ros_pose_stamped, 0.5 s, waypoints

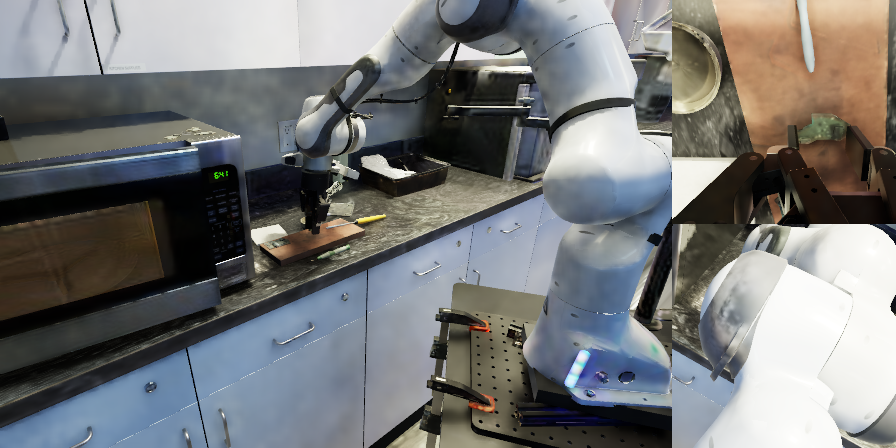R 576 -303 48, 6 9 -99, -71 71 3, 40. Camera 232 610 496, 26 -87 -41, -96 -28 -1
pose: {position: {x: 0.5762, y: -0.3032, z: 0.0477}, orientation: {x: -0.383, y: 0.922, z: 0.033, w: 0.044}}
gripper: {position: 0.0398}

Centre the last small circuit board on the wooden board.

pose: {position: {x: 0.5788, y: -0.3022, z: 0.0330}, orientation: {x: -0.382, y: 0.922, z: 0.029, w: 0.063}}
gripper: {position: 0.0000}
